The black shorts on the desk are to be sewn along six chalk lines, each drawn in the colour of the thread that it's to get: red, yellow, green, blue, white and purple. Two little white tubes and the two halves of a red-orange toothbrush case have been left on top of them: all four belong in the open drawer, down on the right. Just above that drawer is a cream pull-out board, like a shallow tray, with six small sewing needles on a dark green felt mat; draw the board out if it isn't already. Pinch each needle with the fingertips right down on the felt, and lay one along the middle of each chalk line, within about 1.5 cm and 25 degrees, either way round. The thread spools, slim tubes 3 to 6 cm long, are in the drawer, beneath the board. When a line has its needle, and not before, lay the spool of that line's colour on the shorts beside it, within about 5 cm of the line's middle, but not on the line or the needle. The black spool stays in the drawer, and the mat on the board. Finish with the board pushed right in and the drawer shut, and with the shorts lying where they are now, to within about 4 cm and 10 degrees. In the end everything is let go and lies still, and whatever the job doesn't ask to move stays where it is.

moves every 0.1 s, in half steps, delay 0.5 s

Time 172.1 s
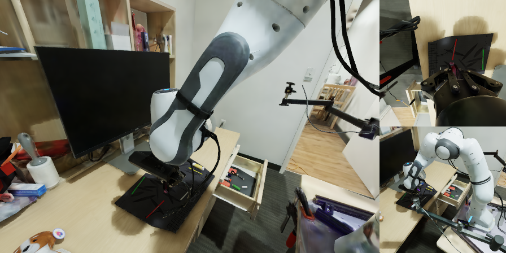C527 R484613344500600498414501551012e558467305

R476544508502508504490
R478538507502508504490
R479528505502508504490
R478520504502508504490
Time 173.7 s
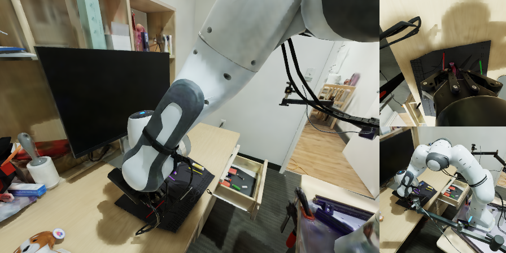C527 R471628341500600499420501560012e545481305

R501506499
R501506499
R501506499
R501506499
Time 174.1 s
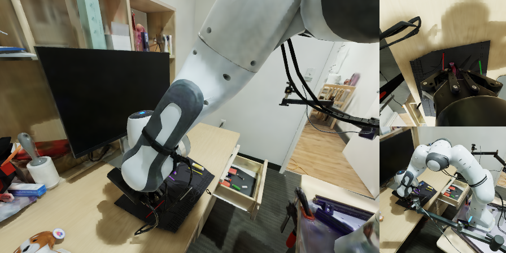C527 R471628341500600500420500560012e545481304

R501506499
R501510499
R501512499
R501512499500500500514
R501514499500500500514
R503490500500500500514
R506460500500500500506
R520432507
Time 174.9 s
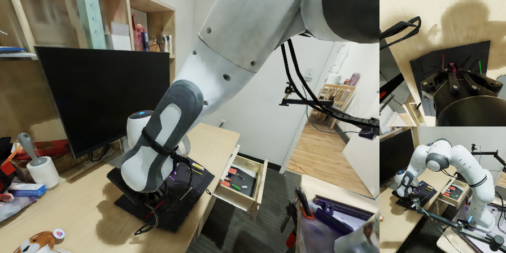C527 R471628341500600500420500560012e545481304

R540414512499498499500
R573420514497484497500
R601434515497468495500
R643450523495454493500
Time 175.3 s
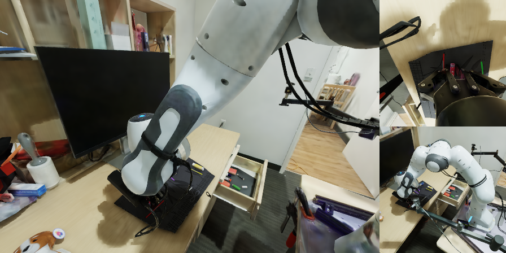C527 R471629341500600500420500560026e545481304

R672462535496444496500
R694466541494440498500
R703466539493436499500
R705462535494434500500
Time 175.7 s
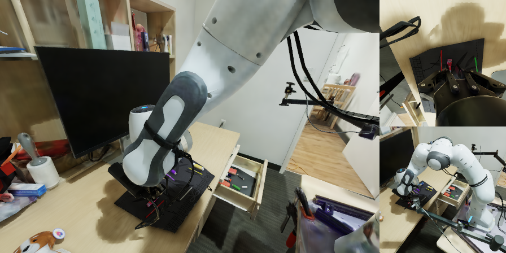C527 R472623344498600501419498559026e547478304

R700460531494432500500
R697462531496430502500
R694466531495430503500
R687478540495426503500
